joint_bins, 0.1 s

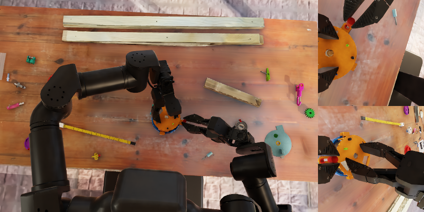R joints 23 -35 -7 -148 -1 50 65, 320 -120 94, 26 72 -64, 94 -34 0, 14. L joints -92 18 -107 -84 21 -7 -76, 336 -40 75, -36 -13 -92, -36 93 0, 56. Camera 141 -22 1122, 22 2 -97, 7 -100 0

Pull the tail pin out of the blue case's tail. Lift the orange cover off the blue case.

128 128 128 128 128 128 128 0 128 128 128 128 128 128 128 37
